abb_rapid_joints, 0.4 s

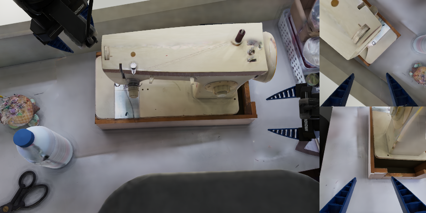R joints -15 -64 25 -68 56 -70 -31, 322 -286 101, 12 76 -64, 98 -1 17, 72. L joints -84 48 -62 -57 -78 -89 18, 469 164 260, -11 -27 -96, -71 69 -11, 62. Camera 136 4 900, 26 -1 -97, -4 -100 0
T_ROB_R: MoveAbsJ [-15.4,-64.0,25.5,-68.4,56.1,-69.6,-31.2], vmax, fine, tool0;
T_ROB_R: g_MoveTo 72.4;
T_ROB_L: MoveAbsJ [-83.9,48.3,-62.3,-57.3,-77.7,-89.3,17.7], vmax, fine, tool0;
T_ROB_L: g_MoveTo 61.8;

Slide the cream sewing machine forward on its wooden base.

T_ROB_R: MoveAbsJ [-19.1,-62.3,26.4,-62.1,56.7,-72.4,-33.2], vmax, fine, tool0;
T_ROB_R: g_MoveTo 73.0;
T_ROB_L: MoveAbsJ [-86.5,48.2,-66.6,-56.6,-74.9,-88.0,18.4], vmax, fine, tool0;
T_ROB_L: g_MoveTo 61.4;
